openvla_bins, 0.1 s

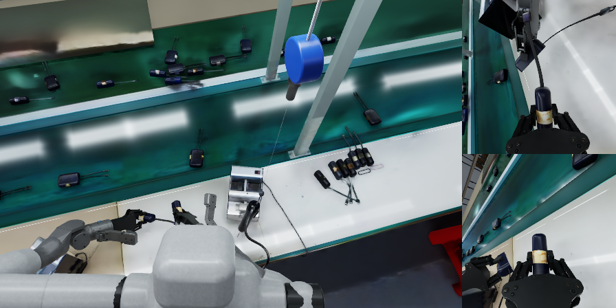R -204 224 1228, -62 -34 71, 68 23 70, 27. L -336 246 1205, 65 -9 75, -8 98 18, 28. Camera 1296, 2 -46 -89

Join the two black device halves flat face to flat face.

126 128 126 123 116 134 41 129 128 125 138 134 137 43
